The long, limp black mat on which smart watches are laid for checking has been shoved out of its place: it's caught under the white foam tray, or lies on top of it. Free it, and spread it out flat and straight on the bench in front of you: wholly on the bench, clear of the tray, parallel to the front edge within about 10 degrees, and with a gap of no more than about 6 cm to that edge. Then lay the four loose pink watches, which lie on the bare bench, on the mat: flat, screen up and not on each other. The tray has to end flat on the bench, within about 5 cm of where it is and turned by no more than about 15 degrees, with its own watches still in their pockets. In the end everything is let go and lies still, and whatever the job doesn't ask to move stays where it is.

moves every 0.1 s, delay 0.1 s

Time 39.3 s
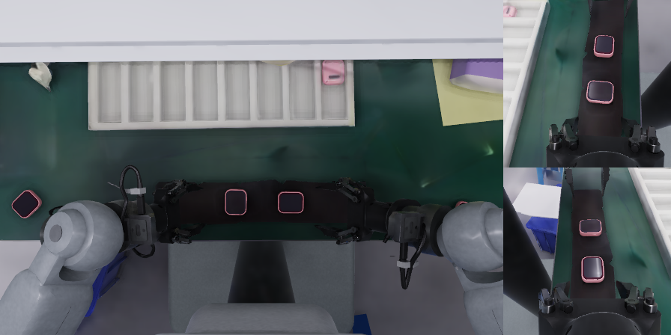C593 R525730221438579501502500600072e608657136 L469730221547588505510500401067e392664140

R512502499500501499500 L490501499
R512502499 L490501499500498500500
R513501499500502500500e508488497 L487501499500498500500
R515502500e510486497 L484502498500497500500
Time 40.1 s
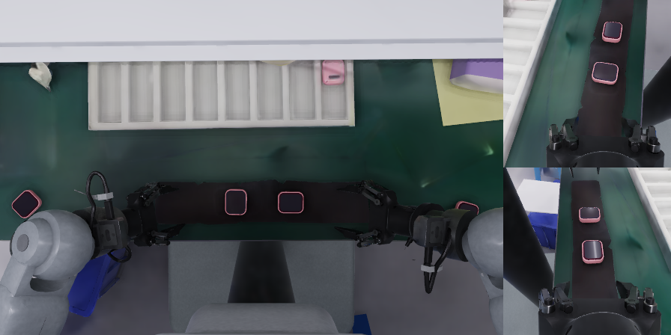C593 R534730220438579503504500600072e612649134 L459730221547588509518500402067e391658133

R515502499 L485502499500497501500
R515502499e505489497 L485501498500497500500
R515501500500502499500e506489498 L484501499500497500500e496489492
R516502499 L484502498499496500500e496490493
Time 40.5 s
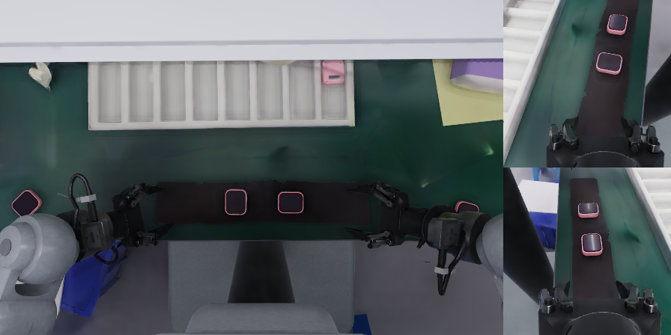C593 R539730220438579504506500600072e613647132 L453730221546588511522500402067e391655130

R515502498500502500500 L484503498499497501500
R515502499 L484503498500497501500
R516502499 L484502499500497500500
R515501499499502499500 L484502498499496500500
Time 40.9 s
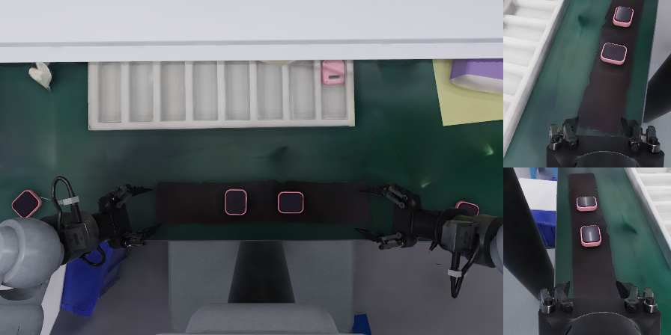C593 R544731219438578505507499600072e614644130 L448730220546588512525500403067e390652127

R515501499 L485502498499496500500
R514501499 L486502498500497500500
R515502500500501500500e504491498 L484502498500497500500
R515502499e504490498 L484502498500496500500
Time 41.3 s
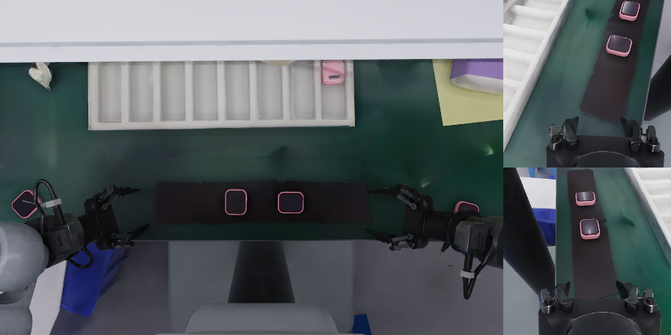C593 R549731219438578506509500600072e614642129 L441730220545588515530500405067e391650124

R516502499500502499500 L484502498499496501500e498491495
R516501499 L484502498499496500500e496491496
R515501499 L483502498500497500500
R515501499500502500500 L483502498500497501500
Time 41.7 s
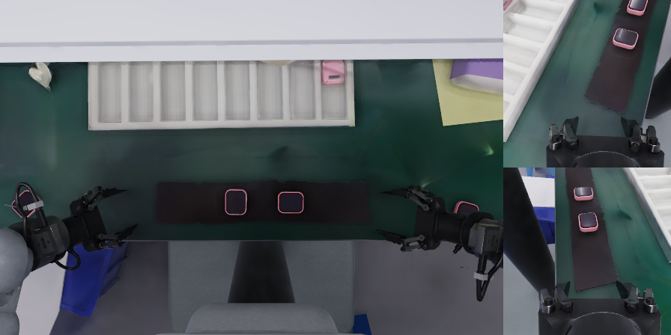C593 R554731219439579506510500599072e615639128 L436730220545588516534500406067e391648122

R514501499 L485502498499497501500
R514501499e504491499 L486502498499497500500
R515501499500502500500e505490500 L485502498500496500500
R516502499 L484502498500496500500
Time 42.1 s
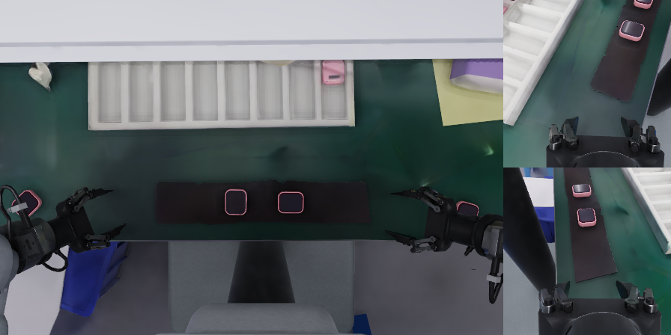C593 R558731218438578508512500599072e615637127 L430730220544588518538500407067e391646121

R516502498 L484502498499497500500
R516501499500502499500 L484502498499497500500
R516501499 L484502497500496500500
R515501499 L484502497500496500500
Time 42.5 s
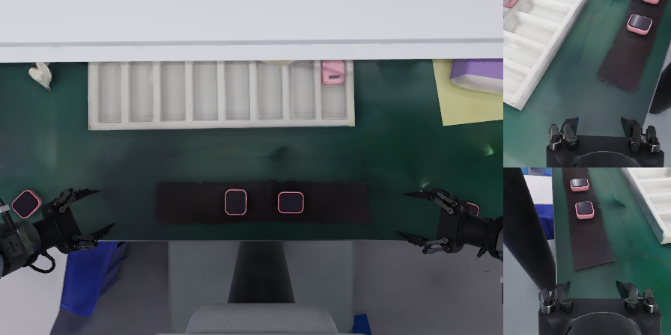C593 R564731218439579509514500599072e616635126 L424730220543588520542500409067e392645119

R514501499e504493501 L485502497499497500500e497493497
R514501499500502500500e504492501 L485502498499497500500e496493499
R515501499 L483502498500497501500
R516502499499502499500 L483502498500496501500
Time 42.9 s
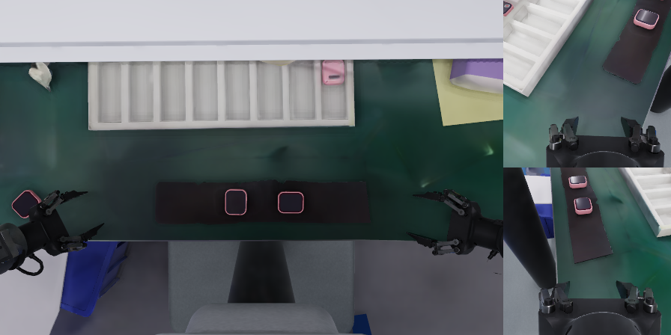C593 R568731217439578510515500599072e617633126 L418730220542588522545500411067e392644118

R516501499 L484502498499496500500
R515501499 L484502498499497500500
R516501499500502500500 L484502498500497500500
R516501499 L484502498500497500500
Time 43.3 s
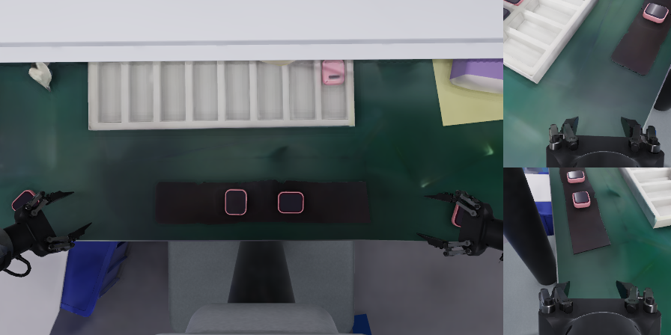C593 R573731217439579510517500599072e617632126 L412730220541588524549500413067e393643117

R515501499e505491501 L485502497499496500500
R514501499e506489502 L485502497499496500500e497494498
R515501498500501499500 L485502497499497500500e497493498
R516501499 L483502497499497501500
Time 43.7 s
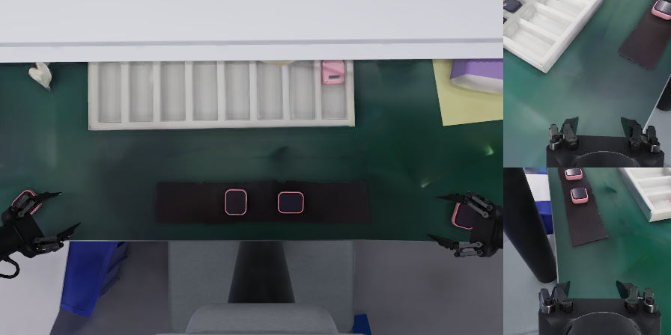C593 R578731217439578511518500598072e618630126 L406730220540588525553500415067e393643116

R515501499500502499500 L483501497500497500500
R516501499 L484502497500497500500
R515500499500502500500e504492501 L484503497499496500500
R515501499e505491502 L485502497499496500500
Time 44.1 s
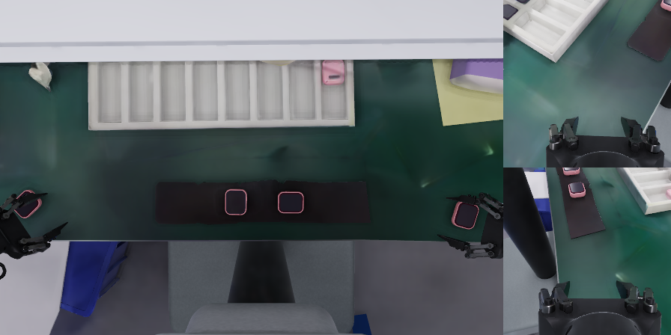C593 R584731216439578513520500598072e619628126 L399731219539588527557500418067e392642116

R515501498 L485501498500497500500
R515501499500501499500 L485501498500497500500e497495500
R515500499 L484502497499496500500e496494500
R515500498500502500500 L483502497499496501500
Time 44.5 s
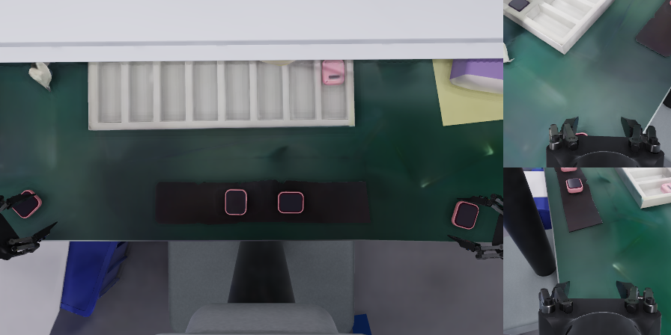C593 R589732216440579513521500598072e620626127 L394730219538588529560500420067e392641116

R515501499 L484502498500497500500
R514501499e505492503 L486502498500497500500
R512500500500501500500e506490504 L487502497499497500500
R512500499 L489501498
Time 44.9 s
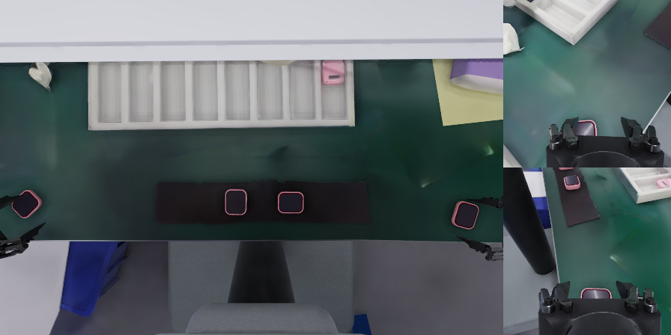C593 R593732216439578514523500597072e620625127 L389731219537588530563500423067e391641116

R511501499500501499500 L489501499500498500500
R510501499 L490501500500498500500
R509500499 L491501499500498500500e496495500
R507500500 L495501499e496495500
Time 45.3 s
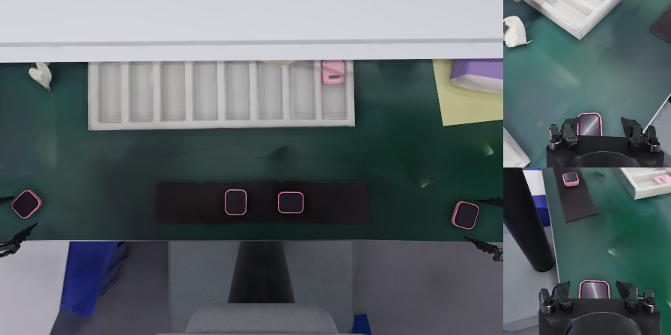C593 R596732215440579514523500597072e622624128 L385731219536588531565500424067e391640117

R506500500500501500500e504493503 L494501498
R506500500e504492503 L494501498499498500500
R507501498 L493501498
R507500500 L494502498
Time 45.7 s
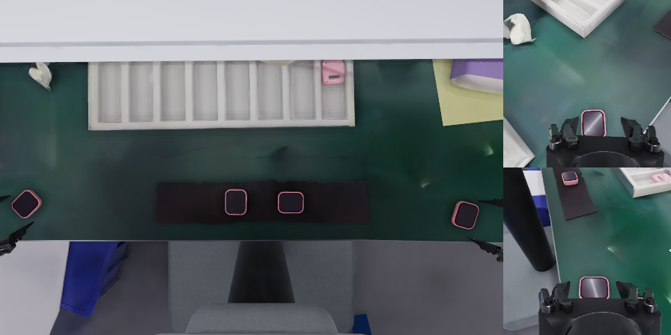C593 R598732215440579515524500597072e623622129 L383731219536588531566500425067e390640117

R507500501500501499500 L494501498500499501500
R507500500 L494501499
R506500500 L494501499500498500500
R507500500 L494501498
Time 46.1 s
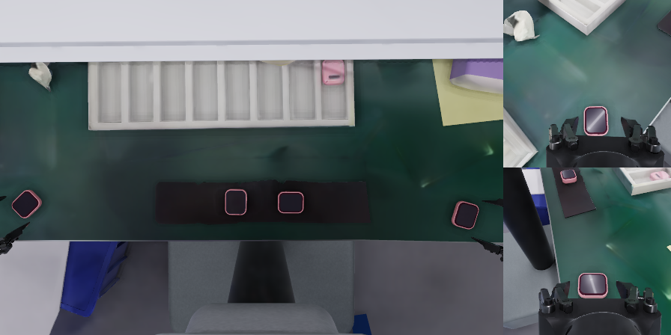C593 R600732215440579515525500597072e623622129 L381731218535588532567500426067e390640117

R506500500 L494501499
R507500500500501500500 L495501499
R506500500e503494503 L494501500500499500500
R507500501e504493503 L494501500
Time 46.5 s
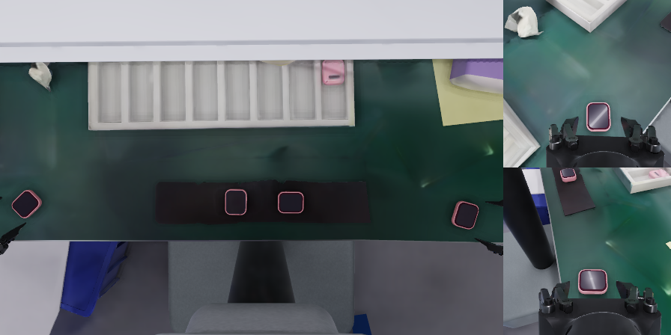C593 R601732215440579516526500597072e623622130 L379731218535588532568500427067e390640117

R506500500 L495501499
R504500500 L498500499
R502500500 Le498495499
R502500501 Le498495499
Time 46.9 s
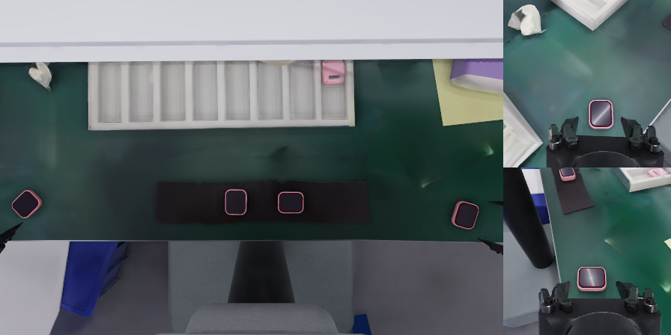C593 R602732215440579515525501597072e624620130 L378731218535588533569500427067e389639118

R502499501 L499502498
R502500501 L500502498
L500501498
hold
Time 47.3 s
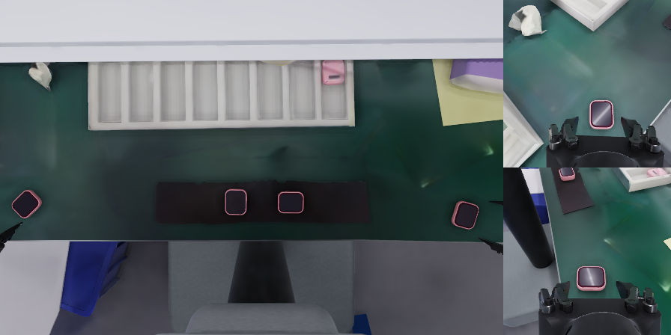C593 R603732215441579515525500597072e624620131 L378731218534588533569500427067e389639118

hold
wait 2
R496504501 L502506501
R493509501 L504511503
R492509501 L504510503
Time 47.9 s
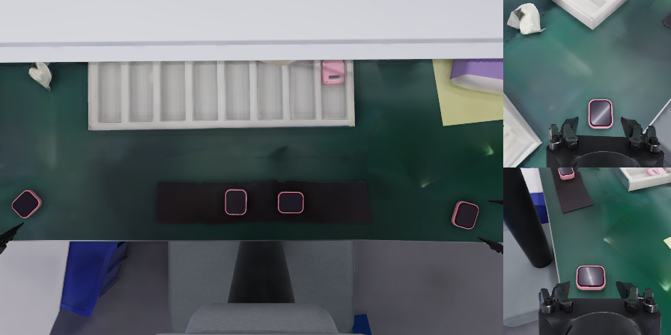C593 R602733215441579516526500597072e624621131 L378733218534588532569500427067e389639118

R491509501 L503510504
R491511502 L503512504
R490511501 L503512504
R490510502 L503511504
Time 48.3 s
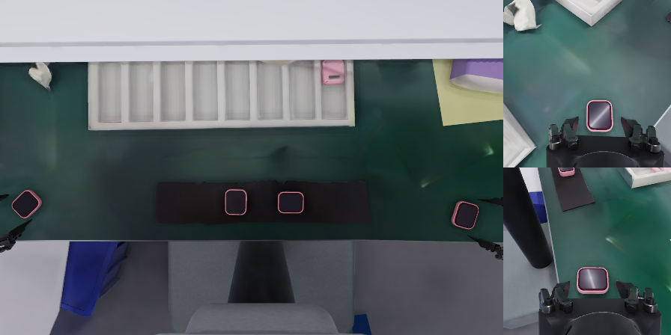C593 R599737215441579516526500597072e624622132 L380737219534588532569500427067e389641119

R491510502 L503510504
R492509502 L503509504
R495505501500500500465 L501505503500499500463
R498502500500501500465 L499502502500499500463
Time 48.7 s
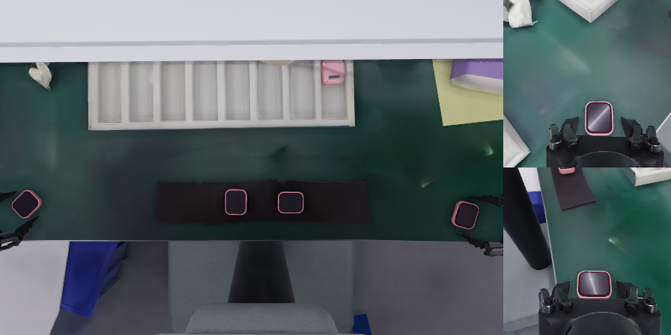C593 R596741216441579515525500597063e624624133 L381741220534588532569500428057e389643120

R499500500500501500474 L499500502500500500473
R499500500500500500488 L500500501500500500489
R499500500500500500488 L500500501500500500489
R499500500500500500488 L500500501500500500489
R499494500 L500494501
R499488500 L500488501
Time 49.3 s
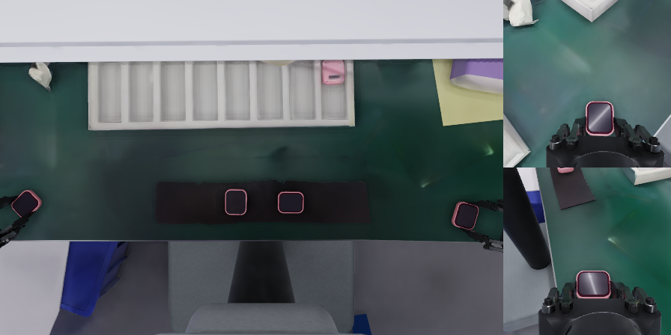C593 R596741216441579516526500597050e624624133 L381741220534588532569499428042e389643120

R500484500 L499483501
R501490499 L499489500
R501490499 L499489500
R500487498 L500486499
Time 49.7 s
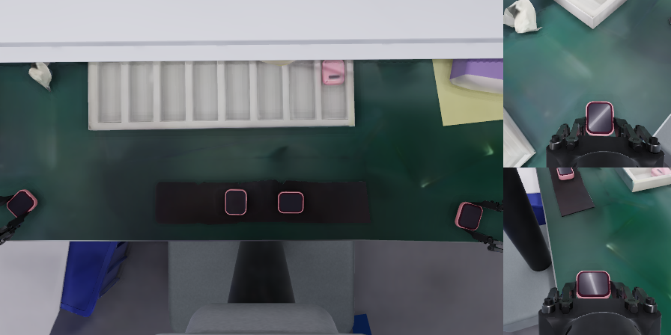C593 R596736216441579516526500597050e624622131 L381737220534588533569500428042e389641119

R500484499 L499484500
R500490499 L500489499
R501496499 L500495499
hold
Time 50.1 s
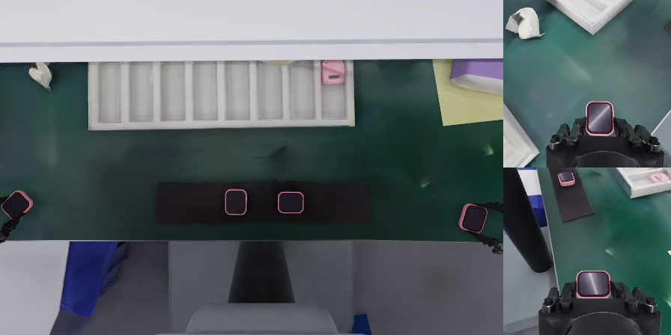C593 R596732216441579516526500597050e623620129 L381732221534588533569500428042e389640118

hold
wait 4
R495500501 L506500500500502500490
R491500502500499500490 L512500500500503500490
R488500502500498500490 L515500499500504500490
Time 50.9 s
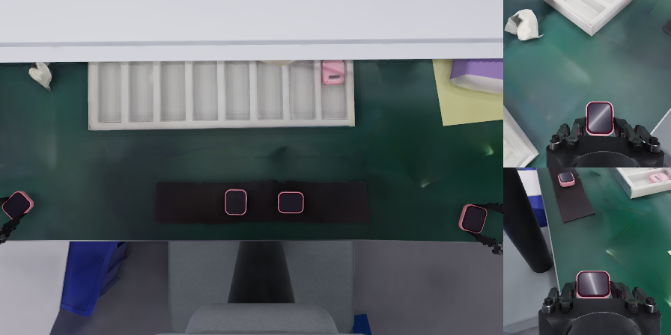C593 R595731216441579516526500597050e623620129 L382732220535588532568500427042e389640118

R487501501500498500490 L516501499500504500490
R487500502501498501490 L516501500500504501490
R491500502 L511501500500503500490
R491500503500498500490 L511500500500503500490
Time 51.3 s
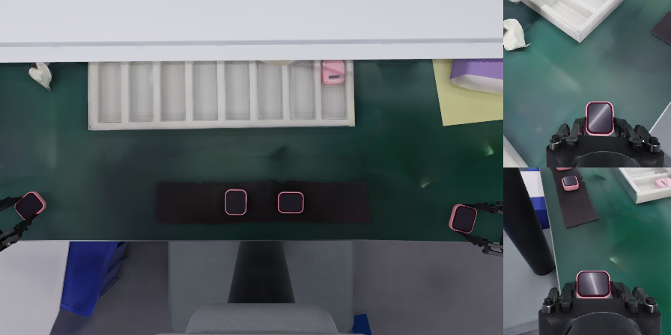C593 R591732216440579515524500597050e623620129 L389732220536588530564500423042e389639118

R489500503 L513501500500504500490
R487499504 L516500500500505500490
R487500503501498500490 L516500500500505500490
R487500503 L516500500500505500490
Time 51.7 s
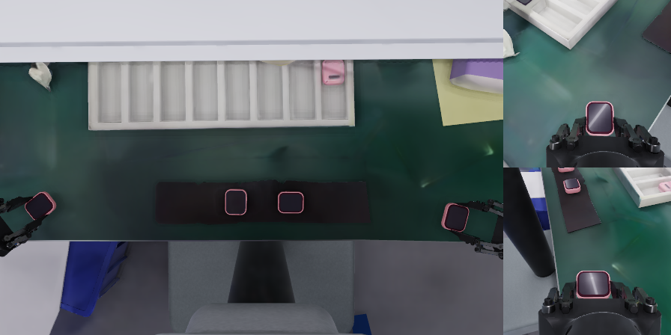C593 R587732216440579513522500597050e623621130 L393732220538588528561499421042e388639118

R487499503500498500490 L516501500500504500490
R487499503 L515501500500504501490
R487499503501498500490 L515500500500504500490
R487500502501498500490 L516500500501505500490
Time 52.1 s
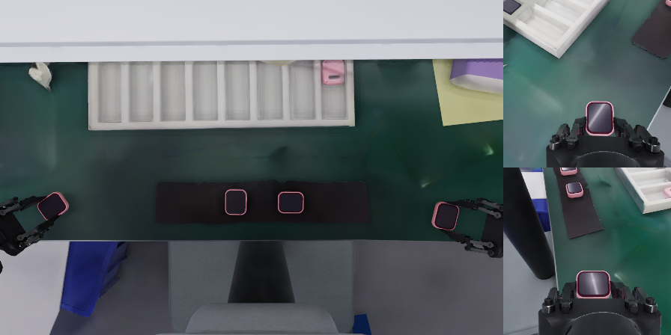C593 R582731217440579512520500598050e624621130 L400731220539588526556499417042e388638119

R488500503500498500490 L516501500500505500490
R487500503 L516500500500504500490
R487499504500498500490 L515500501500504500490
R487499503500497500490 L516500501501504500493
